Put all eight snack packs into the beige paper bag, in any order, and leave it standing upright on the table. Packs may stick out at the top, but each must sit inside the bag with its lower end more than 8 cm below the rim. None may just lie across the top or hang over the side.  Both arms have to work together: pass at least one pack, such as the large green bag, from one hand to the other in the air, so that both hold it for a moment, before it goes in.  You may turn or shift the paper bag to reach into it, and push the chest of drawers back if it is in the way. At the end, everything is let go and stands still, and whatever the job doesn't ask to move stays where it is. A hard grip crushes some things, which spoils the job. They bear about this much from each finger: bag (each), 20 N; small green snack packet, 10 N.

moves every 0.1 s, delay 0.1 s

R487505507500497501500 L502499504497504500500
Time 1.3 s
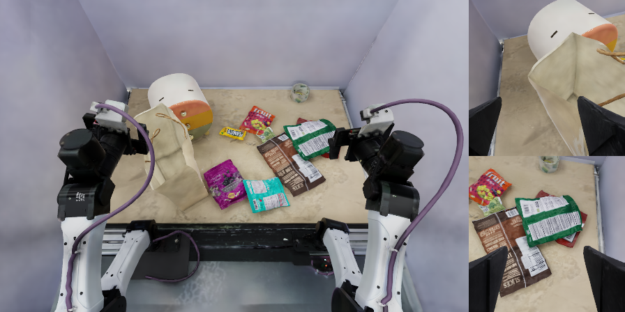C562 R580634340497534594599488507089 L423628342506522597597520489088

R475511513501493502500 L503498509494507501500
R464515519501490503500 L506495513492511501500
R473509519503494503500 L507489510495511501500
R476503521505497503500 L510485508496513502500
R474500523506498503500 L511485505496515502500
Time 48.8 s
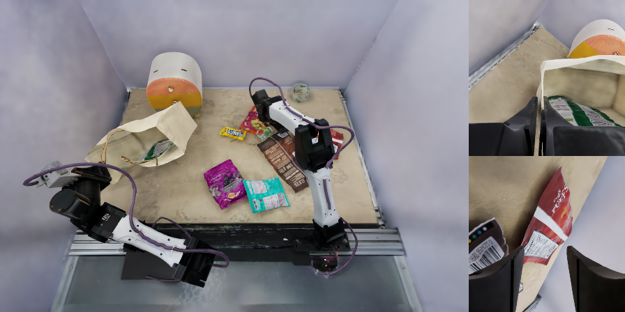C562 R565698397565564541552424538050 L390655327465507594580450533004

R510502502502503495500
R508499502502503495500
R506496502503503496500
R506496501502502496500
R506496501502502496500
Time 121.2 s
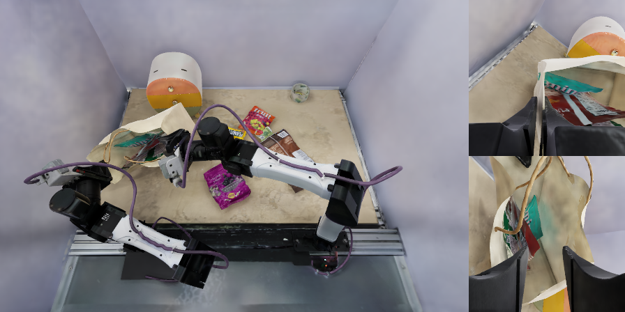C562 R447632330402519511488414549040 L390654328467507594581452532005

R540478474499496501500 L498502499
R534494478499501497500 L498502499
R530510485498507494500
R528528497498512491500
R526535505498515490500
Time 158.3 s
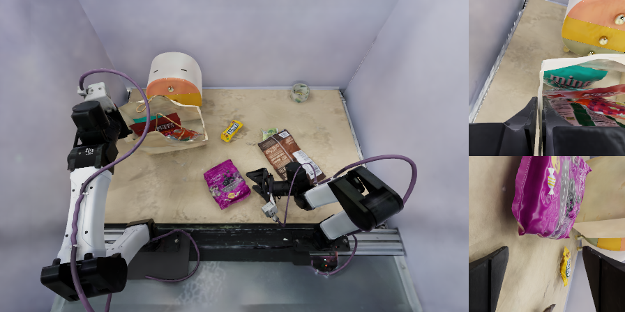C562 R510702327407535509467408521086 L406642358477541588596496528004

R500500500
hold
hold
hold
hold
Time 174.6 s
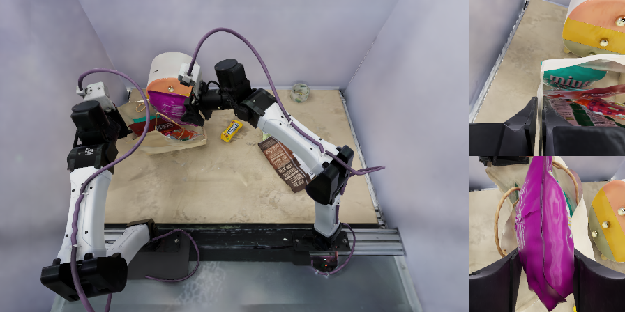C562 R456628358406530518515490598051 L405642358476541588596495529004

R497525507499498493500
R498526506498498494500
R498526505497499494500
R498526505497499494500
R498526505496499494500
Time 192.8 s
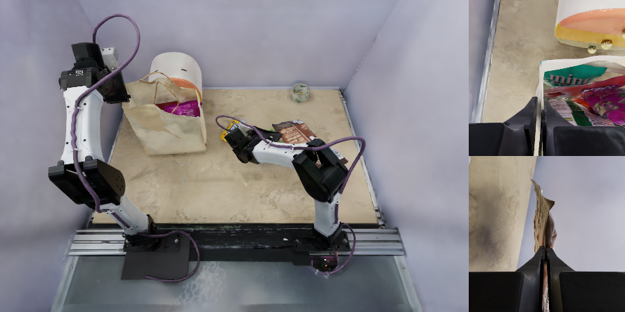C562 R544679373563521575510402519002 L402644386490572568599498517004

R500503500
R500503500
R500503500
R500503500
R500503500
R500503500
R500503500
R500503500
R500502500
R500502500
R500502500
R506506501501501507500
R512510502504502514500
R518514503505503521500
R522514503507504525500
R521505505505504528500
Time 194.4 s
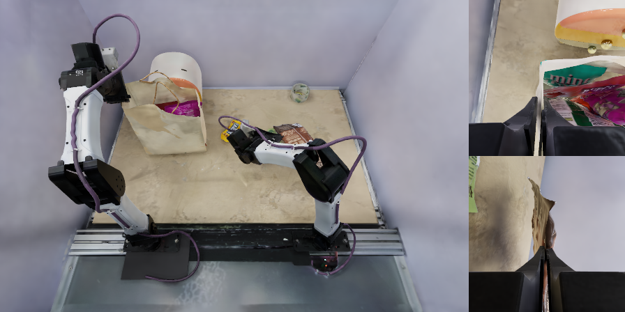C562 R549684373562528573525404516002 L402644386490572568599498517004

R517499505503503530500
R514494505498501529500
R515492503492500527500
R515492501487498526500
R513490502486498526500
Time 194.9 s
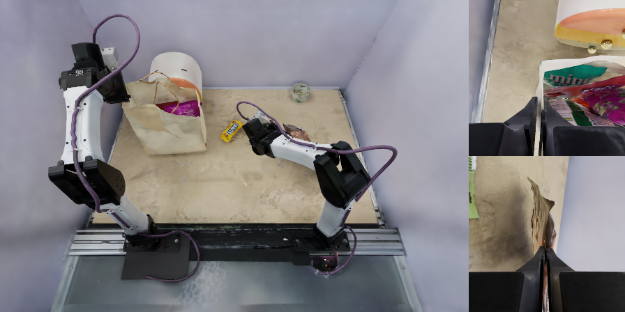C562 R556683374556546569551415516002 L402644386490572568599498517004

R508487503486497527500
R506486503486496528500
R503488502487496527500
R501491500488496524500
R498492500489496522500
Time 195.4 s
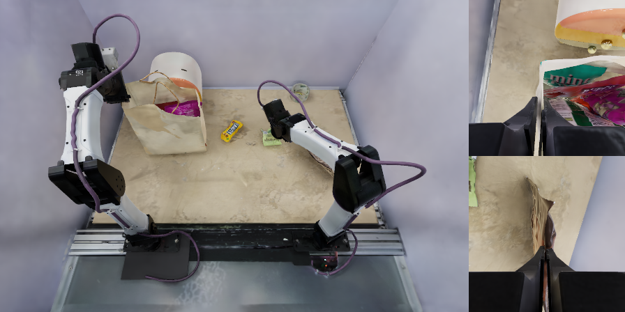C562 R562680375541570559571435527002 L402644386490572568599498517004

R495494499490495521500
R496494499490495521500
R496494499490495521500
R494495499492495517500
R491497498495495513500
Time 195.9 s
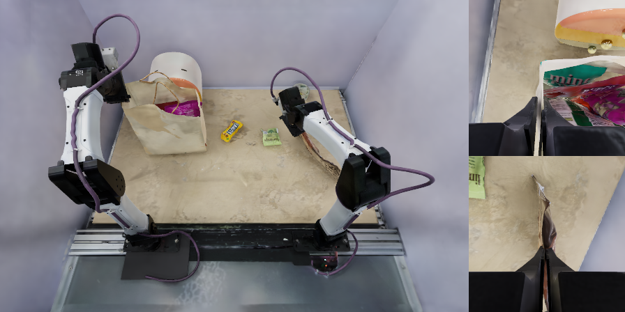C562 R565678375527582551582453532002 L402644386490572568599498517004

R488499499497495509500
R489499499498496507500
R490498500499496506500
R491498500499496506500
R492497501499497505500
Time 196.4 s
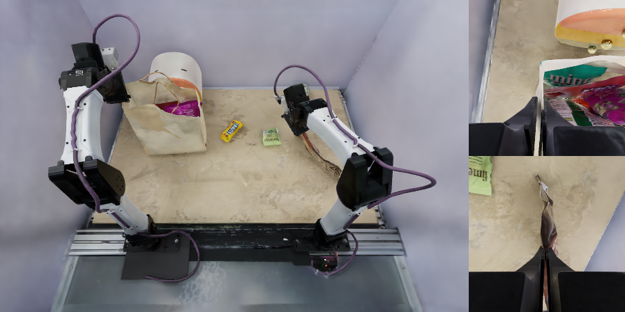C562 R563679374521585549584459536002 L402644386490572568599498517004

R494496502500497504500
R496496503501498502500
R498497504
R500497503
R500497504
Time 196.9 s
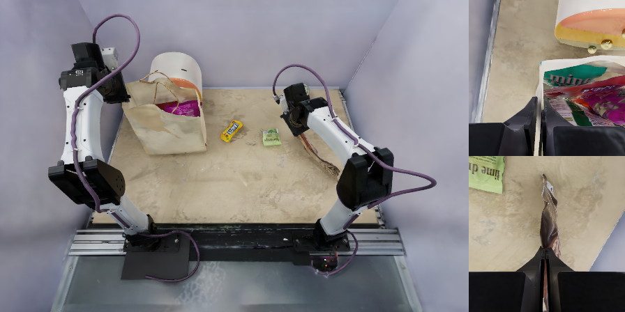C562 R561679374518586548584462538002 L402644386490572568599498517004

R501497503
R501497503
R501498503
R501498503
R501498503
R501498503
R501498503
R501498502
R502499502
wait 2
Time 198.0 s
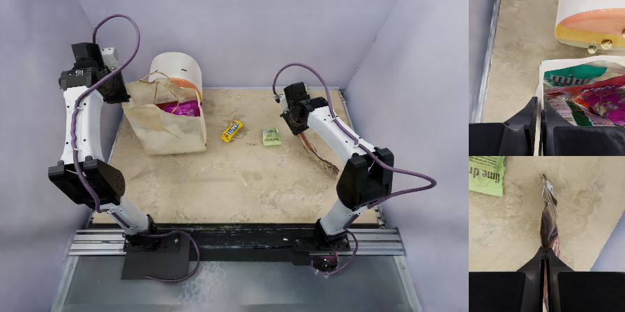C562 R561678375517585549584461537002 L402644386490572568599498517004

hold
hold
hold
R507499503497500505500
R512498505495500509500
R514497507493500512500
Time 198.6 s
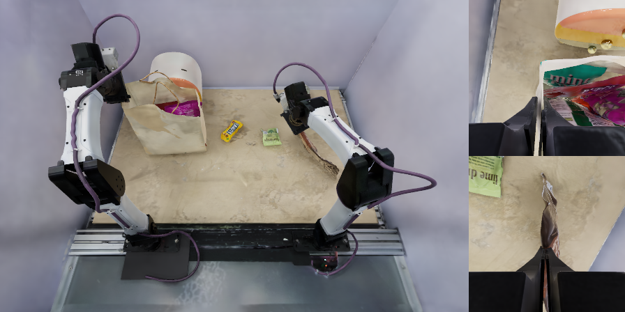C562 R565675378516585551586463535001 L402644386490572568599498517004

R508504502492499510500
R501512497489497509500
R498517494488496509500
R498516495488496509500
R501514496489497510500
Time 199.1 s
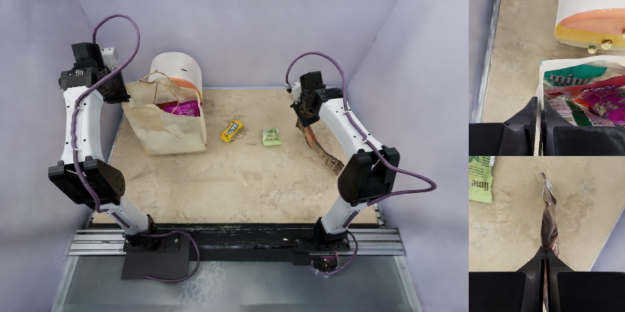C562 R568673380510587548589470536001 L402644386490572568599498517004

R502513496489498510500
R501514495489497510500
R498514494490497509500
R495515492491497507500
R493514491492497506500
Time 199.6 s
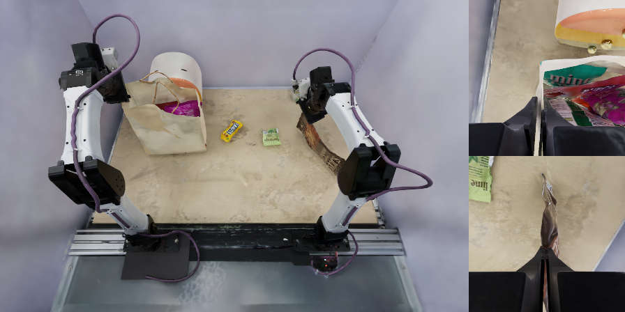C562 R571673382504589545590478537001 L402644386490572568599498517004

R492514492492498505500
R493513492493498505500
R494513492493499504500
R495512492494499504500
R497509494495500503500
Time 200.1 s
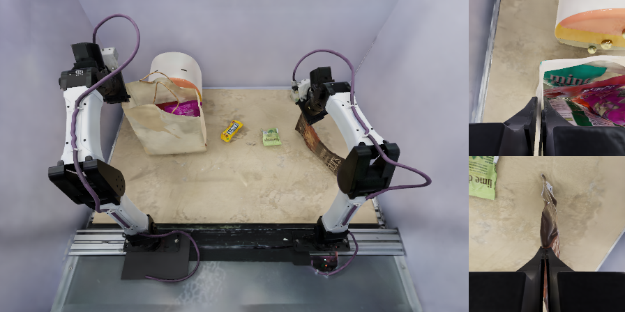C562 R570675381501591542590481539001 L402644386490572568599498517004

R498506495496500502500
R499505496
R499503497
R499503497
R500502497
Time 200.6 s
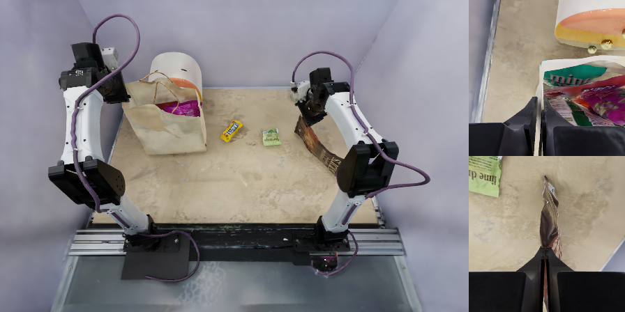C562 R569676380499592540590483540001 L402644386490572568599498517004

R500502498
R500502498
R500502498
R500501499
hold
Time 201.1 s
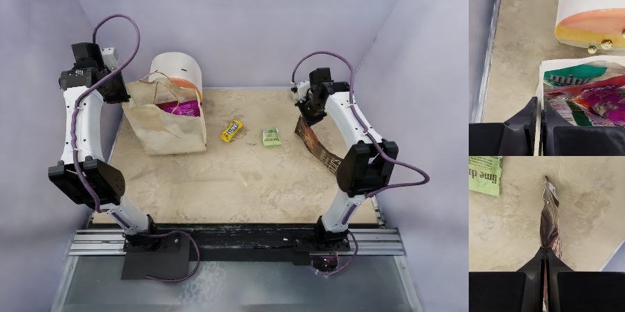C562 R569676380499592539590484540001 L402644386490572568599498517004

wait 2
R501502499500501500514
R501504499500501500510
R502507500500500500517
R503509503502500499508
R505515503502500499517
R507520505502500498511
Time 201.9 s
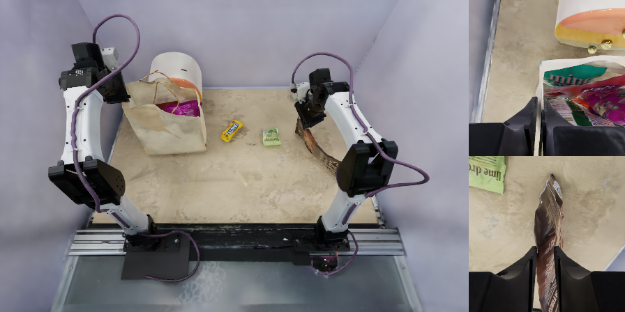C562 R569679378498593536590487541023 L402644386490572568599498517004

R508520508504500498511
R508516512506500498500
R507513513507500498500
R506510514507499498500
R506509514507499498500
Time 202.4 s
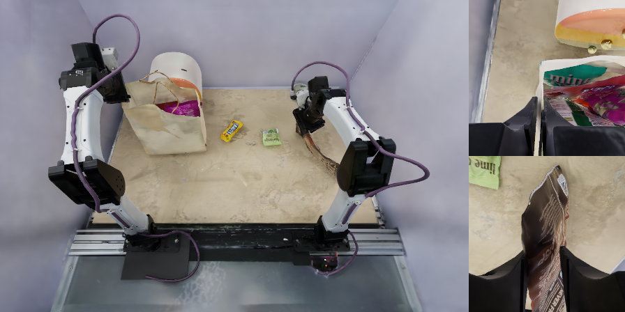C562 R570685377498594534591488540034 L402644386490572568599498517004

R506509513506499498500
R506509512506499498500
R505509511506499498500
R505509511506498498500
R505506511506498498500
